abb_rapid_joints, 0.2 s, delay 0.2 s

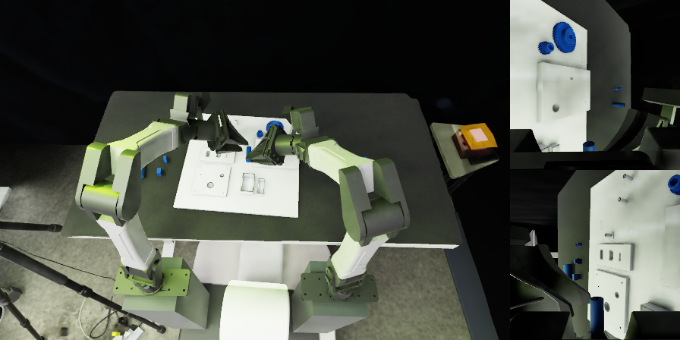R joints 17 95 56 -3 -42 47, 327 -6 126, 33 80 -50, 0 -53 -85, 11. L joints -13 101 66 -10 46 -42, 361 21 139, 31 -81 -49, -1 -52 86, 34. Camera -172 -42 878, 52 3 -85, 3 -100 -1
T_ROB_R: MoveAbsJ [16.9,95.5,56.3,-3.2,-42.0,47.0], vmax, fine, tool0;
T_ROB_R: g_MoveTo 11.5;
T_ROB_L: MoveAbsJ [-12.8,101.1,66.3,-10.4,46.5,-42.4], vmax, fine, tool0;
T_ROB_L: g_MoveTo 34.3;

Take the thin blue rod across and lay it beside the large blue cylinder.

T_ROB_R: g_MoveTo 0.0;
T_ROB_L: MoveAbsJ [-14.4,101.7,65.0,-7.8,44.2,-44.8], vmax, fine, tool0;
T_ROB_L: g_MoveTo 33.8;
